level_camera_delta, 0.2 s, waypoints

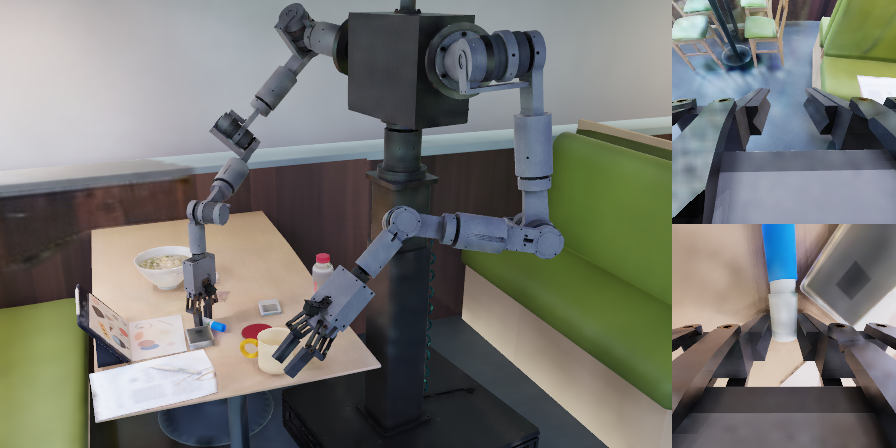R -394 918 1674, 0 100 -1, -55 -1 -84, 26. L -92 647 1023, -65 68 -33, -47 -2 88, 39. Base. Camera 934, 0 34 94, 100 0 0

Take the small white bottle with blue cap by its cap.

R505500498500497500496 L500500500500500500502 B500500500
